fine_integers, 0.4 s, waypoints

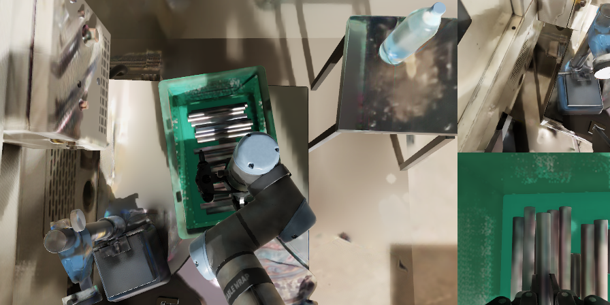R 587 -240 56, -14 20 -97, 97 -16 -18, 14. L 363 225 427, 47 0 -88, 0 -100 0, 88. Camera 572 -242 1020, 11 -2 -99, -34 -94 -2
58691,-24004,5612,-22162,-18533,-306,1424,36275,22481,42690,30446,4,7648,8758

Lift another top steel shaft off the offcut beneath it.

58598,-24022,3821,-22166,-18540,-281,17,36276,22478,42690,30445,3,7648,8760
